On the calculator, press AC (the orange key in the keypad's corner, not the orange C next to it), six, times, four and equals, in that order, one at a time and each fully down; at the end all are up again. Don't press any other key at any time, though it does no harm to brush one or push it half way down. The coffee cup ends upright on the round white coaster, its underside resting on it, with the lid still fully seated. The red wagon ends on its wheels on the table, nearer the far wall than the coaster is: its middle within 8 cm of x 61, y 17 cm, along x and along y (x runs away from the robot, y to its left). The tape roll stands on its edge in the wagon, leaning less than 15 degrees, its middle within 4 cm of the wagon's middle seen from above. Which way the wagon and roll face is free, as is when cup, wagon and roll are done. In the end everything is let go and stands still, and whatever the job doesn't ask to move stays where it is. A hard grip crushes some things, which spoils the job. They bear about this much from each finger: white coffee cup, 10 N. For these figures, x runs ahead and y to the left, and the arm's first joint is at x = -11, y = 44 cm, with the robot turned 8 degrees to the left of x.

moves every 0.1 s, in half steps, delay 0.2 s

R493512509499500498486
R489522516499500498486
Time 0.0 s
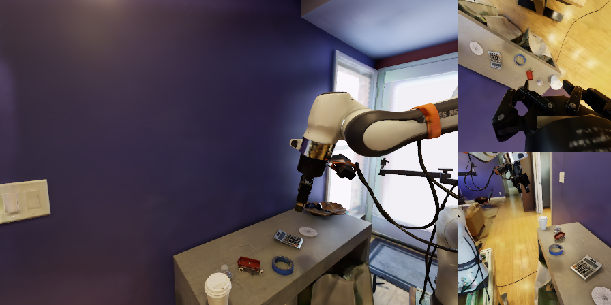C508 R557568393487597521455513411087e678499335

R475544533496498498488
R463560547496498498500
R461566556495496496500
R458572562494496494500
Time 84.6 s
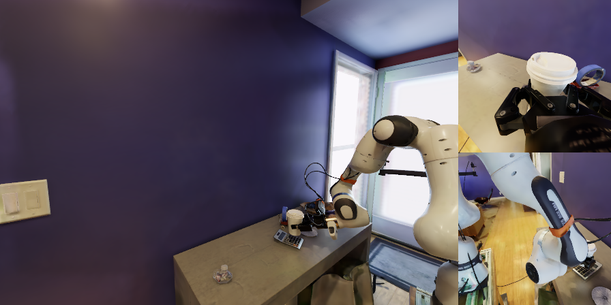C508 R587636491416532544545498589074e654510408

R554494556499516505500
R558496559499516505500
R561496564499518505500
R568496572499520503500
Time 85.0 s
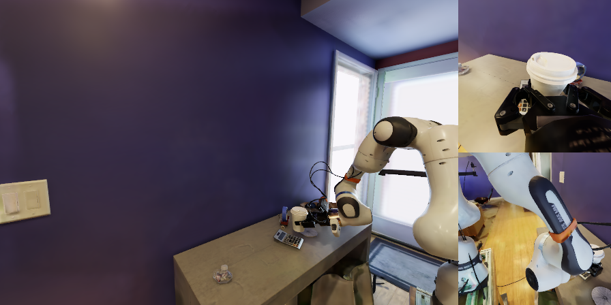C508 R595635499419531550552498585074e656511409

R558496559499516503500
R559502561499516503500
R563508563498518504500
R567512570498520504500
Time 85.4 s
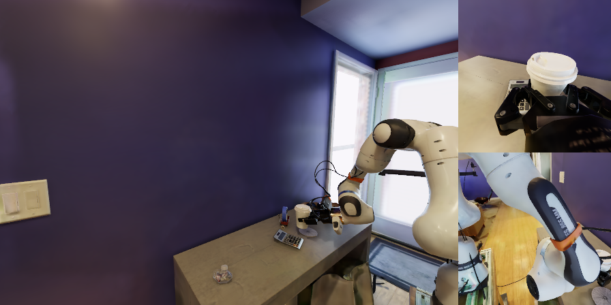C508 R604635507423531556558498582074e658512411

R558532563497518502500
R543548554498514501500
R530556543498510501500
R517556529498506501500
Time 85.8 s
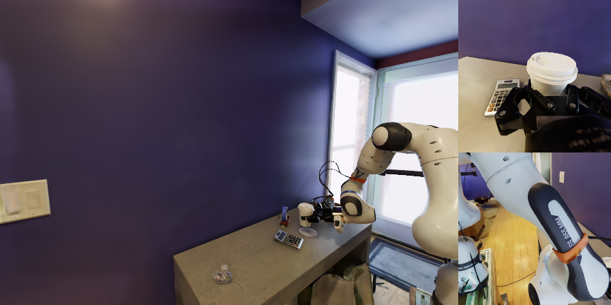C508 R611637514426530561563499577074e660515414

R512548521
R509538516
R508528514
R507516512
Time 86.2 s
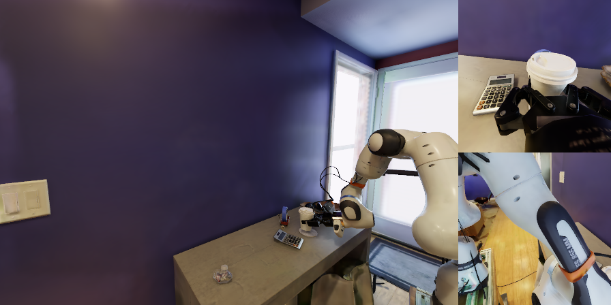C508 R614645518428531562565501576074e661521419

R507512512504502500500
R508512509504502500500
R508510509504502500500
R509504504506502499500
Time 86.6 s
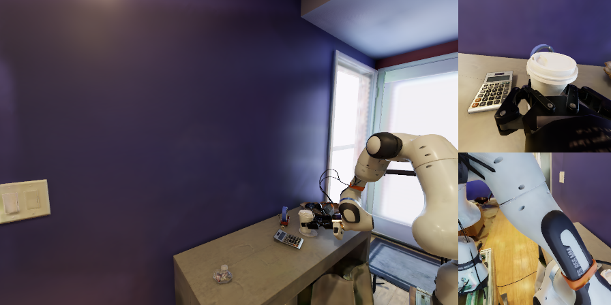C508 R614649518428532562565502576074e661524422

R509498499507502500500
R509494499505502501500
R509492499505502501500
R509492499
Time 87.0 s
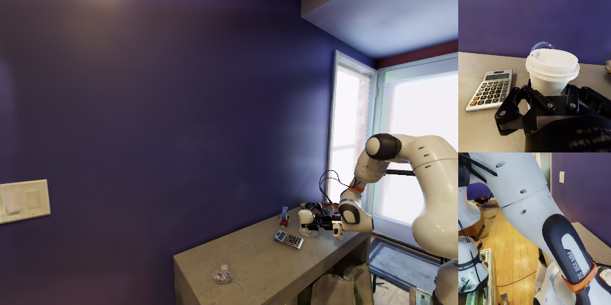C508 R614651518428532562565501576074e662525423

R509492499
R509492499
R509492499
R508494498
R505496497
R500498496
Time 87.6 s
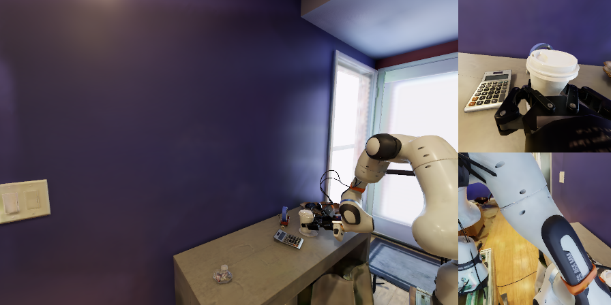C508 R614651519428531562566501575074e662525423

R498498497
R496496498
R497496499
R499496498
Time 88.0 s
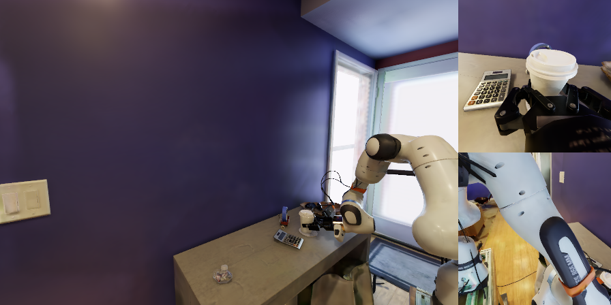C508 R615651518429530563566500575074e662525423

R500496500
R502496499
R502496499
R502496499
R500496500
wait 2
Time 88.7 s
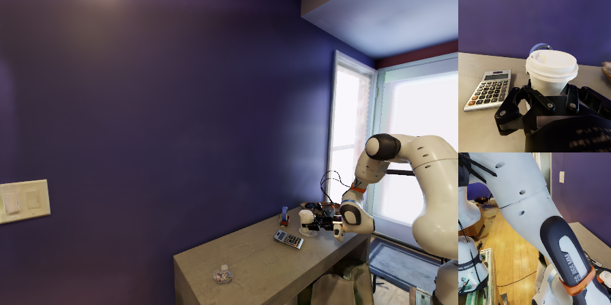C508 R615650518428530563566500575074e661525423

hold
hold
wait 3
R500500500500500500514
R500500500500500500514
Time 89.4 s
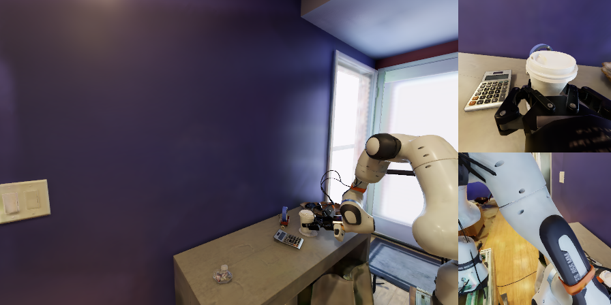C508 R615650518428530563566500575074e661525422

R500500500500500500512
hold
hold
hold
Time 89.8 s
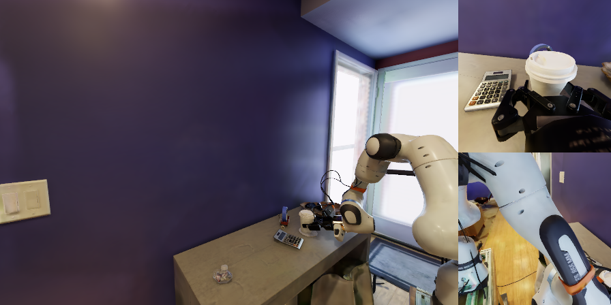C508 R615650518428530563566500575088e661524422

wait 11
R509498492
R520496483
R541492464
R560486448
R559482447
R563472437
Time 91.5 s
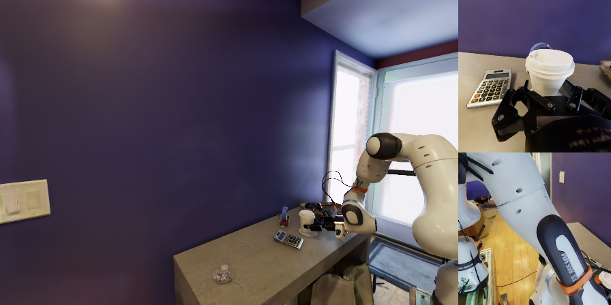C508 R617650516429531564567500574088e662523421

R561464434
R556462437
R551438440
R545418443
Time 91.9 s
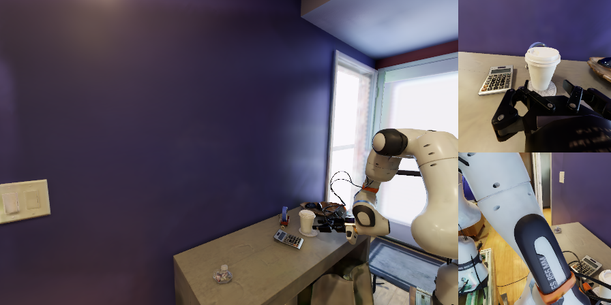C508 R627648509430531564568501573088e665519417

R533418453
R523424461
R510448473
R502470480
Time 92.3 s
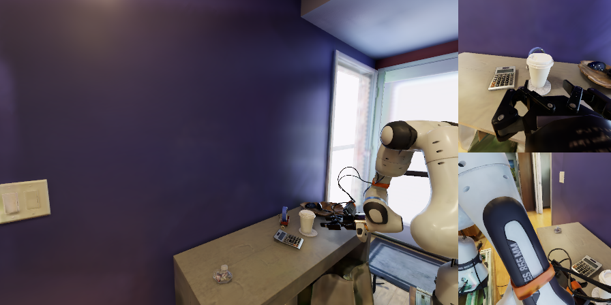C508 R634639503430530565568498574088e666512410

R499486487
R498496489
R500498493
R500498496
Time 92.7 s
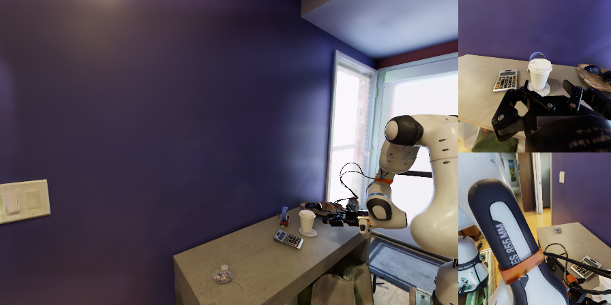C508 R635634501430530565568498574088e666508405

R501496497
R503498501
R504498502
hold
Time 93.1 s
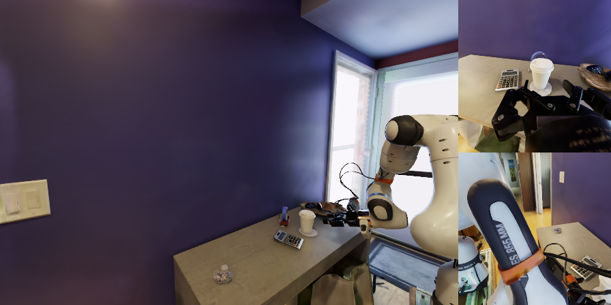C508 R635634500429530563566499575088e666508405

R500500504
R499500505
R498500504
hold
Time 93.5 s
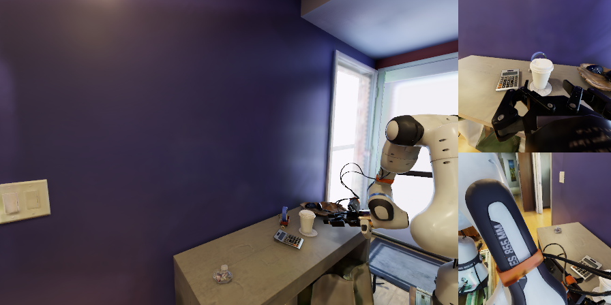C508 R635634499428530563566500575088e666508405

hold
hold
hold
hold
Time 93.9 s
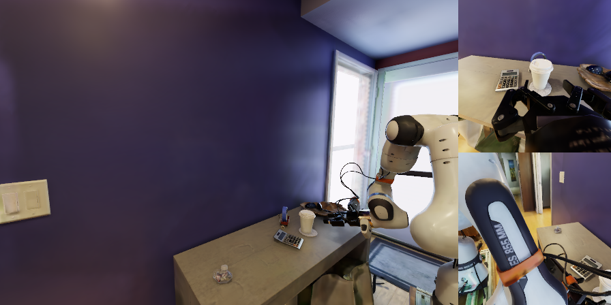C508 R635634500428530563566500575088e666508405

hold
hold
hold
hold
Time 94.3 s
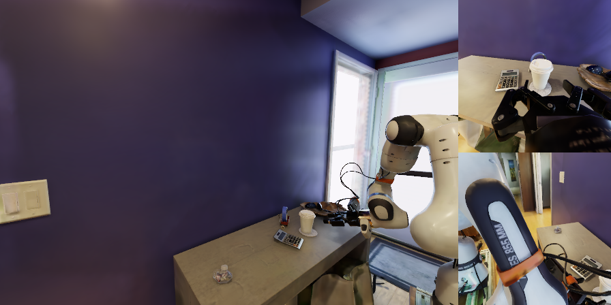C508 R635634500428530563566500575088e666508405

hold
hold
hold
